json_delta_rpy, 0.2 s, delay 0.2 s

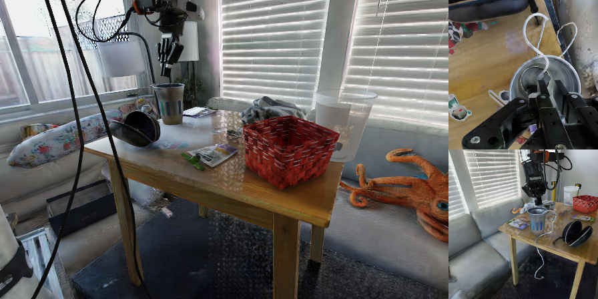R 488 256 163, -27 2 -96, 5 100 1, 14. Camera 102 -429 226, 62 68 -39, 73 -68 -2

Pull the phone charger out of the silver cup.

{"arm": {"position": {"x": -0.4, "y": 0.1, "z": -0.2}, "grip": 0.17}}
